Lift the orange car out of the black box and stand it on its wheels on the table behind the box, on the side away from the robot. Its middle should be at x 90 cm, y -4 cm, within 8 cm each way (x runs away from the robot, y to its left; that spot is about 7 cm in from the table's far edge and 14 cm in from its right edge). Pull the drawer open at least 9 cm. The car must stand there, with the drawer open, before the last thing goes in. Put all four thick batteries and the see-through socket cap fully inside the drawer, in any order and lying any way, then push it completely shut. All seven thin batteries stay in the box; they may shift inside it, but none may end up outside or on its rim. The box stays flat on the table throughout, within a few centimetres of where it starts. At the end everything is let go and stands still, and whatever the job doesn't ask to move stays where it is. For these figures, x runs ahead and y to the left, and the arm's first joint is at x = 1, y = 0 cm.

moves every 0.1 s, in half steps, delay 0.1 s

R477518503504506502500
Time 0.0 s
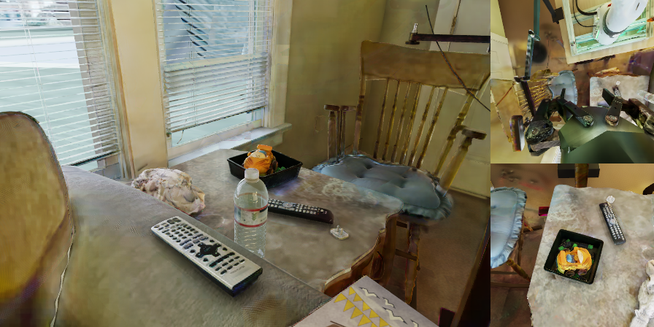C524 R632477456521598501431516429088e684412355

R452536504507510502500
R429554507511516504500
R435548505508514504500
R432550504508516504500
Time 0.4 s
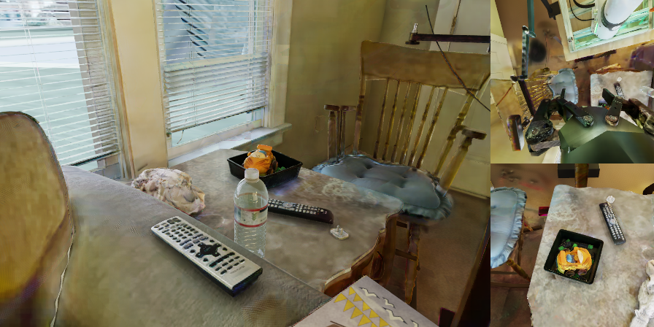C524 R625482457520598504428518433088e682410356

R428552505509518505500
R421556506511520507500
R434546503509516505500
R434548503509516505500
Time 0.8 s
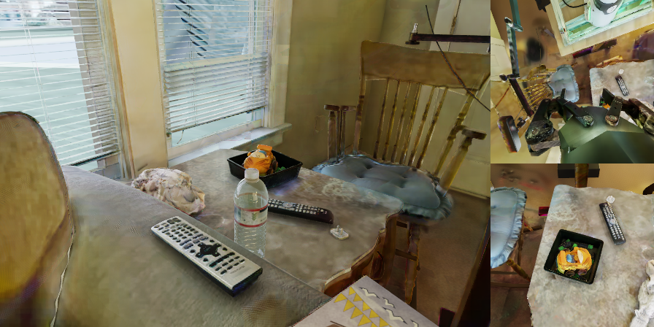C524 R617489458519598507423519439088e679408359

R428550505511518507500
R421556506512520509500
R434546503509516505500
R434548503509516505500
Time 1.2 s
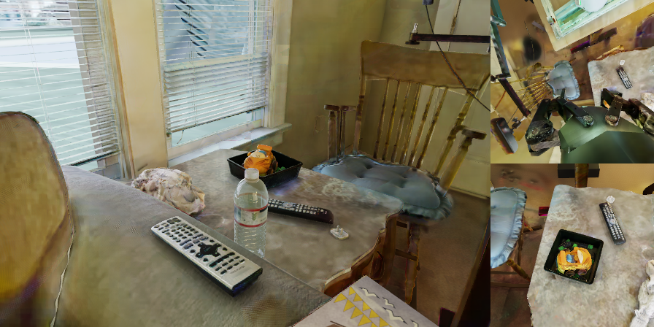C524 R606497459517598511418521447088e674406363

R428550505509518505500
R421556506511520507500
R434548503506516505500
R432550504506516505500
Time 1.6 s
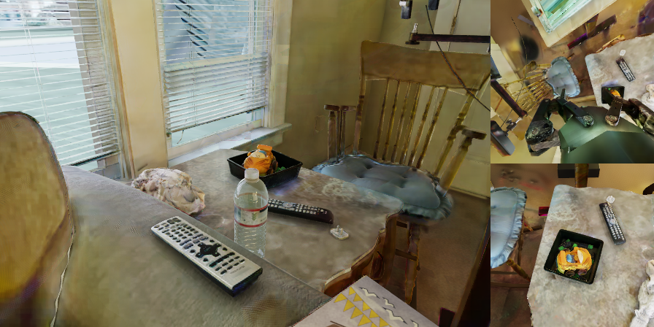C524 R597504459516597515414521454088e668404367

R428552505508518507500
R421556508511520507500
R435544507509516505500
R435546510510516503500
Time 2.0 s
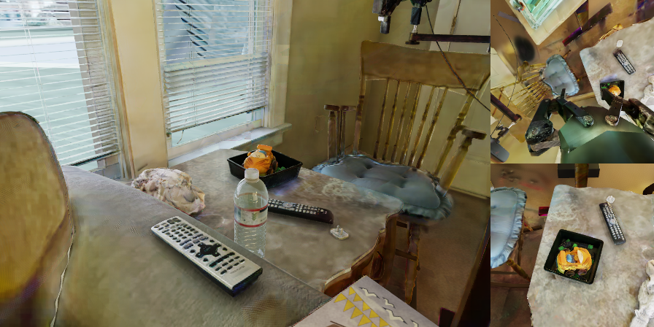C524 R588511459514597517410520461088e662402372

R431546515511518504500
R422550520514520505500
R435542520510516503500
R433546521510516503500
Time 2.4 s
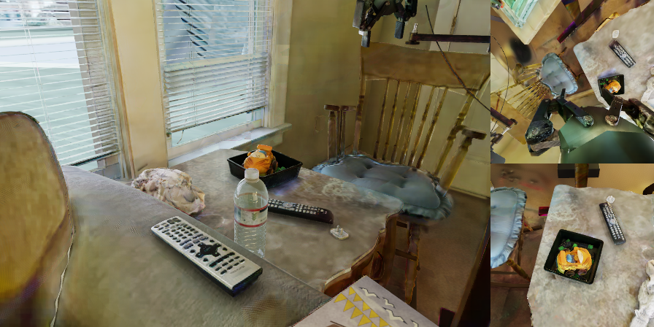C524 R579518459513597521407520469088e655401378

R428548525511518504500
R421552526514520505500
R433544521511516504500
R429548519511516504500
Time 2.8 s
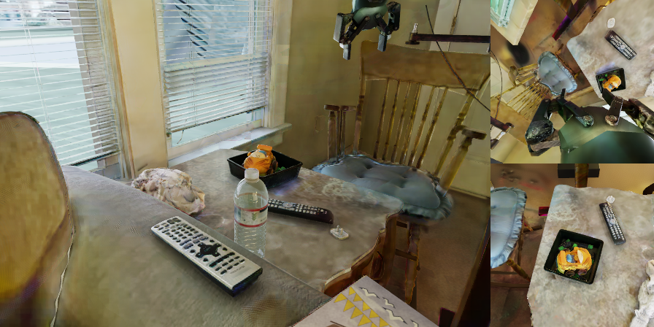C524 R569526460514596526404519479088e645402386

R426550522511518504500
R417554524512518506500
R430546521509516505500
R426550519509516505500
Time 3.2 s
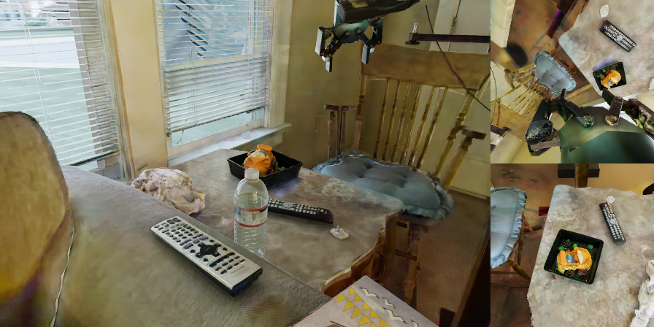C524 R560533461514594530403519487088e637404394

R422552520509516505500
R412556517511518507500
R424546513509514505500
R421550513509516505500
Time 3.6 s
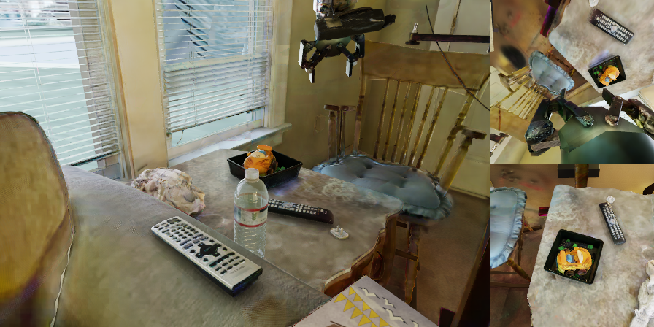C524 R551541463514593533401516495088e628408402

R420552514511518504500
R415556518514520505500
R431546518511516501500
R430548521511516501500
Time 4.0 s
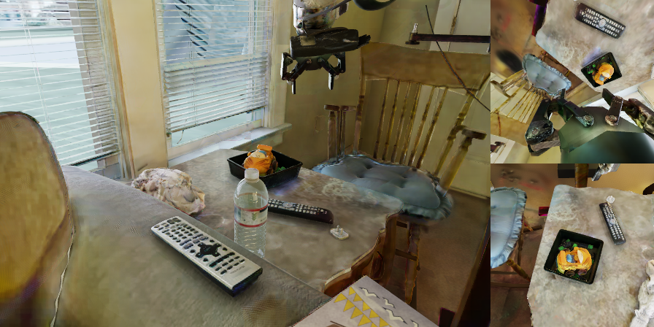C524 R542547463513593535401513503088e620413408

R427550523512518503500
R420554524515520503500
R435544520514516502500
R432548520514516502500
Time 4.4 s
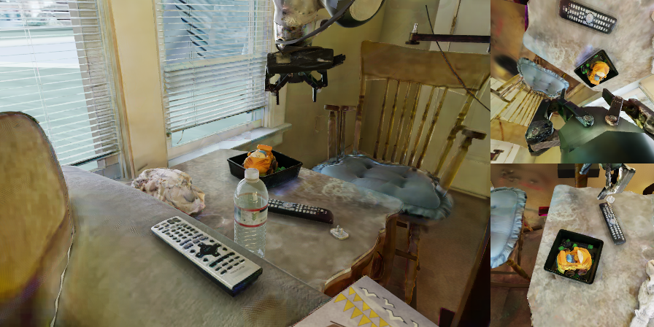C524 R531556463514591538401511512088e610421412

R427550523514518502500
R420552524517520502500
R432544523514516502500
R430550524514516502500
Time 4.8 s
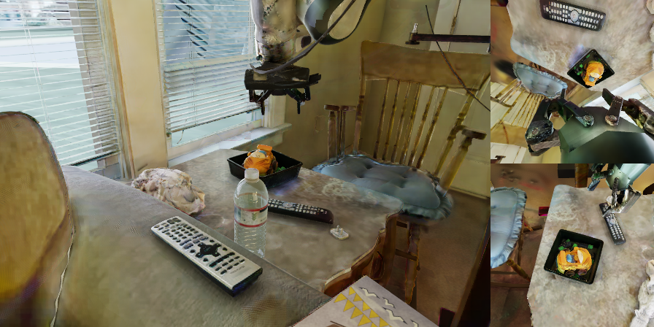C524 R522563464516590541402508520088e601429414

R428552525515518503500
R421558528518520504500
R434546526517516502500
R440558531516514501500
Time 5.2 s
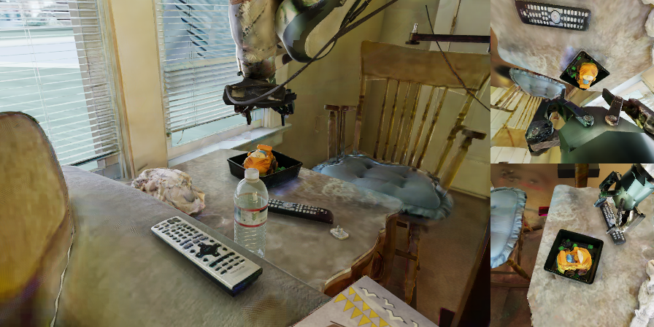C524 R513571466518588544404505528088e593439415

R449564539514514502500
R454568545514514502500
R463556541514512502500
R472550539511510501500
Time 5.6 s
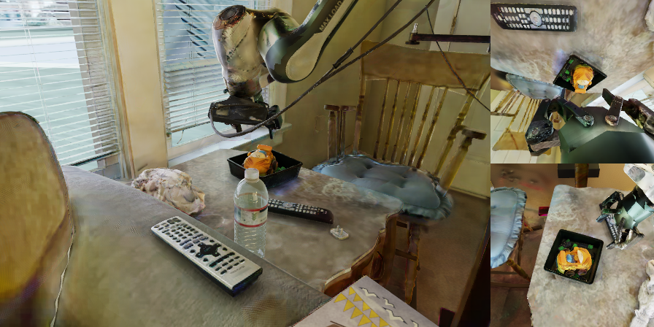C524 R508580469519586546406503534088e587450415

R481540535510508500500
R487532535510506500500
R492526532508504501500
R492520529508502501500
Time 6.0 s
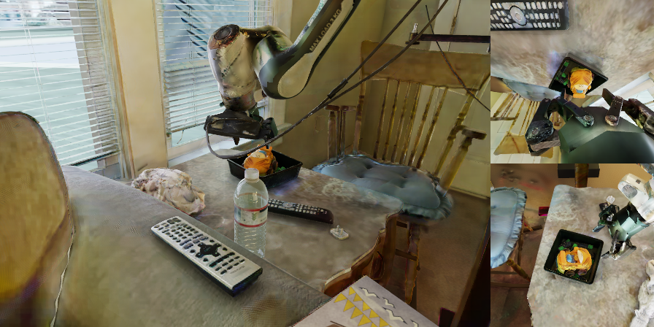C524 R507586472520586547407502537088e585456416

R491516525507502499500
R489514521506502501500
R489514519507502502500
R492514519506502501500
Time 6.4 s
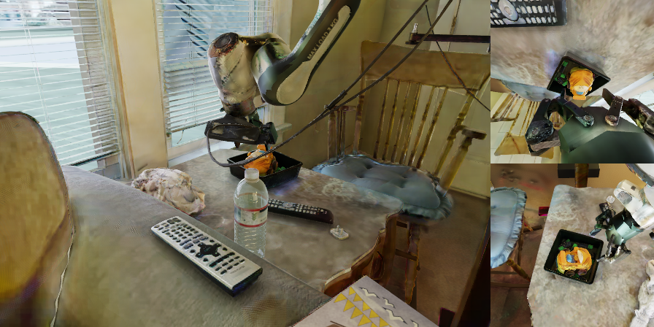C524 R508590475521585548407502538088e584460417

R492514519506502501500
R489508516506500501500
R490504513
R489500511
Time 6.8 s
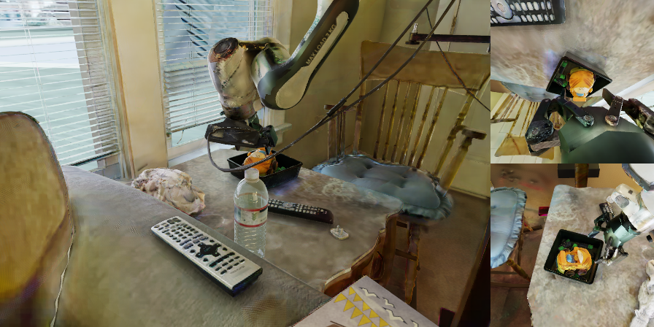C524 R508592475522585548408502538088e583462417

R489496511
R490496510
R490496510
R493498508
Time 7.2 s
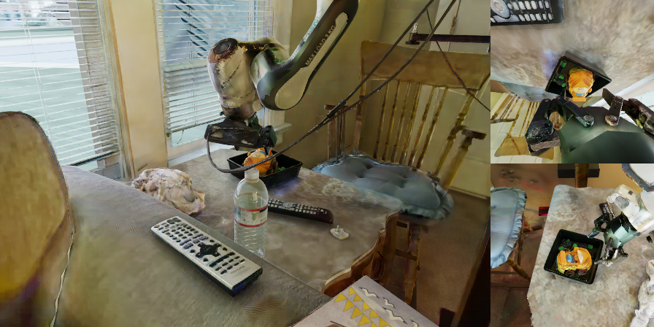C524 R507591476521585549408501538088e583462417

R494500505
hold
hold
hold
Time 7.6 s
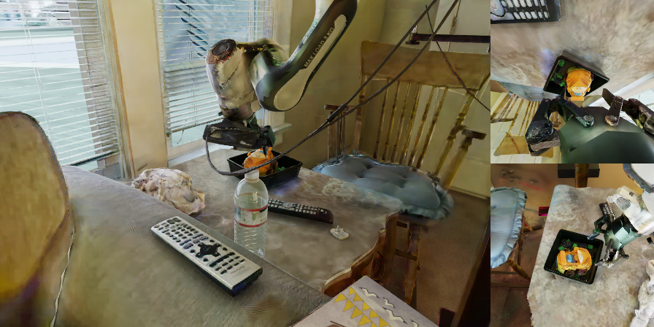C524 R506591477521584550407500538088e583463417

hold
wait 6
R511516514500502500500
R519532528498504501500
R523544536
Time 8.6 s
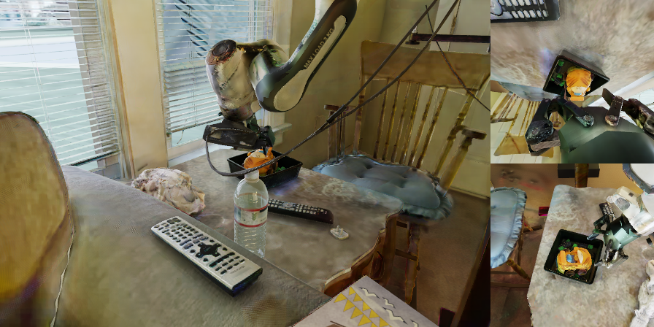C524 R507592478522584550408500539088e583464417

R521550537
R511552534
R505548529496500505500
R498542524496500505500
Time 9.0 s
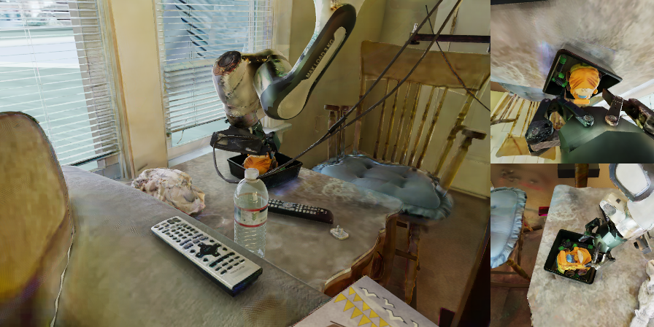C524 R512599483524583550409501541088e583468419

R495536519496498505500
R492532516496498505500
R494528515496498505500
R493522513
